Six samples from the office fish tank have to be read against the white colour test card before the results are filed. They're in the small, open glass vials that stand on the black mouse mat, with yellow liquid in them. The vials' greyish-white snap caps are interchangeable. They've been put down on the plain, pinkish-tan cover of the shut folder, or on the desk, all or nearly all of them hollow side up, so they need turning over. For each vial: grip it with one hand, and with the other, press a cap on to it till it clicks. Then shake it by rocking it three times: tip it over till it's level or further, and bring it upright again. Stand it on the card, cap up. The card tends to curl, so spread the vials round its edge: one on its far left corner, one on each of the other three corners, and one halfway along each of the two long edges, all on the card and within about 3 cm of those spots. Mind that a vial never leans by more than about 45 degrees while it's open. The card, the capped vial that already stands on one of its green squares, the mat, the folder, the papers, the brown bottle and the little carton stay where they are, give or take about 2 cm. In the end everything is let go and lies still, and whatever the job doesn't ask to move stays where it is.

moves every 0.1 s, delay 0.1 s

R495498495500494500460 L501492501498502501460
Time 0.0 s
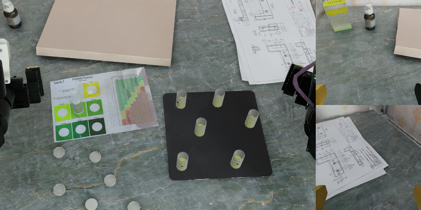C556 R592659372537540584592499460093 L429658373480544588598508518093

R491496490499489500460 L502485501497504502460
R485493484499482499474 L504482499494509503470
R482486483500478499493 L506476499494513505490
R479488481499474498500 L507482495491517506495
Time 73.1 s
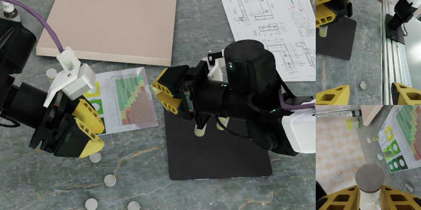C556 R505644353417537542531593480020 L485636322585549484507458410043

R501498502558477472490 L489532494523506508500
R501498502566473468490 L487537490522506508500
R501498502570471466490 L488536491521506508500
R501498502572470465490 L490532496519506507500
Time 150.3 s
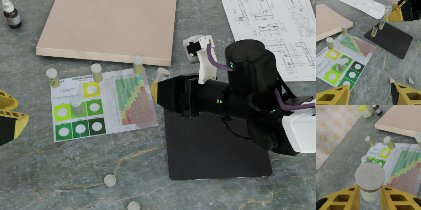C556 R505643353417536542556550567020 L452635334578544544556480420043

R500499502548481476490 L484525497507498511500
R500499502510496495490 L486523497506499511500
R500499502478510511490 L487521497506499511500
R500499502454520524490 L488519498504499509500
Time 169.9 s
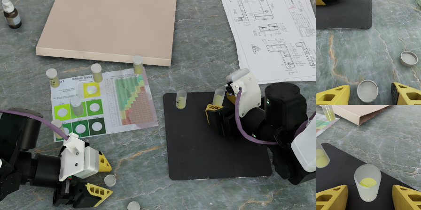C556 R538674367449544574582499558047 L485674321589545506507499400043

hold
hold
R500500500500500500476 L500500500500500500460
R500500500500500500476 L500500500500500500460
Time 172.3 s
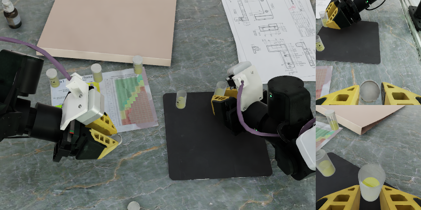C556 R538667367447542574581500559020 L489648332589545501507488401022

R492454496504484509490 L503457510467498495490
R483457493504480510490 L503465509465498495490
R474461490504478510490 L503467510465498495490
R464470487504477510490 L503468512466498494490
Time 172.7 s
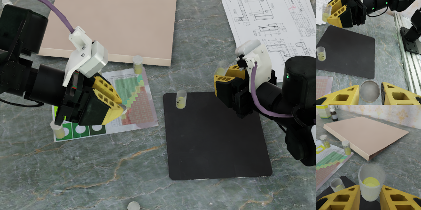C556 R535652368435530570574502568020 L492636339591541493509465407022

R460474486505477511490 L502469513467498494490
R467481488504482509490 L500475507474499495490
R464483489505482510490 L500476508474499494490
R461482491506482511490 L500475511472498494490
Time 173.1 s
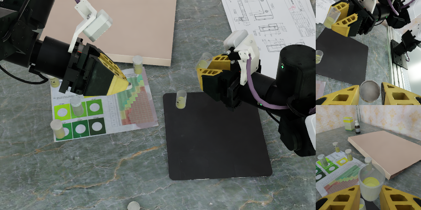C556 R525646366421521558560505580019 L494630346592536486510443418022

R469484494506486509490 L499478509477498494490
R470482494506486509490 L499478512476498494490
R471481494507486510490 L499478514474498493490
R468481496507485510490 L500477523471497493490
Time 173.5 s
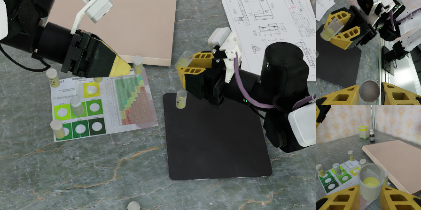C556 R516642366413512548549506587019 L495626351593531482511428431022

R468483495507485509490 L498479524469496492490
R473484495506487509490 L497480523468496492490
R476485495506488508490 L497481523468496492490
R485490495504491505490 L497482515475497493490
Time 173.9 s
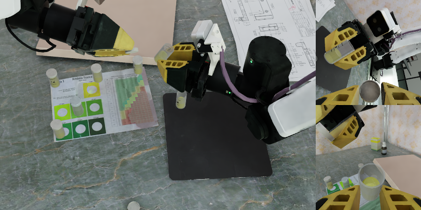C556 R506638366407501538538505592019 L496624361595523479510414450022

R486491495503492504490 L496484510478497494490
R486492496503492504490 L495484508480498494490
R484494497503491504490 L496485507468496497490
R485497497502491504490 L495488504456494501490
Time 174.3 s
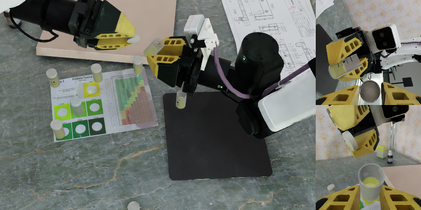C556 R501635366405495532532503595019 L497623365596517478509406466022

R490499496501493503490 L494489499461495502490
R491498496501494502490 L495489499450493505490
R491498496501494502490 L495490500441492508490
R492499497501495502490 L495490500447492506490
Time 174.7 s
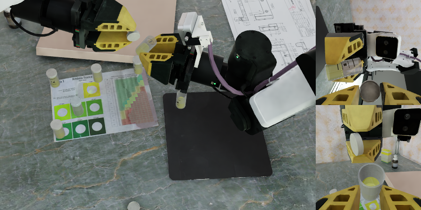C556 R498633367404492527527502596019 L496623366596515478516401503022

R492501497501496501490 L495490500440491508490
R492502497500497500490 L495490500432490510490
R492501498500496500490 L495489500423489512490
R492501499500496500490 L495489500419489513490
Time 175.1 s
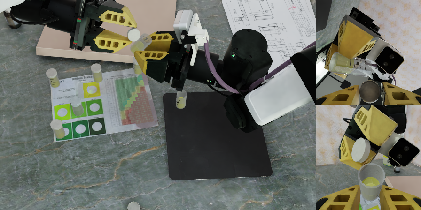C556 R496632366404489524524501597019 L496623365596515478525422558022

R494504499499497500490 L495489500423489512490
R496505498 L495489500428490511490
R496505497 L495490499449493506490
R497504497 L495490499468495502490
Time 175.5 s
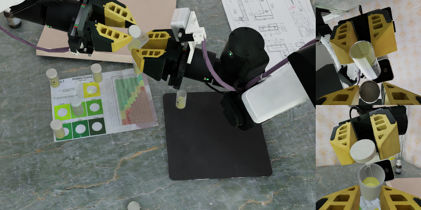C556 R495632367403489524524502597019 L496623365597515478524480595022

R497503497 L495490499482497499490
R498503497 L495490499489498498490
R498503498 L495490499493499497490
R499503499 L495490499494499497490
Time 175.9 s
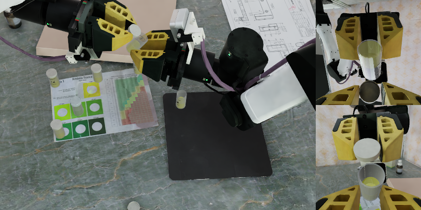C556 R494632366403489523523502597019 L496623366597514478522497597022

R500502499 L495491499495499497490
L497493499497499498490
L499495499
L500496499
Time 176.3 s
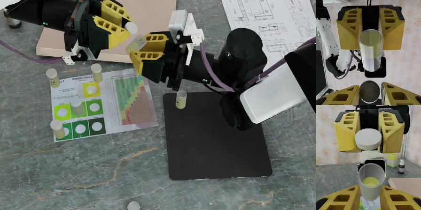C556 R494633366403489521521502598019 L495621365597511479521501598022

L500497499
L500497499
L500498499
L500498499
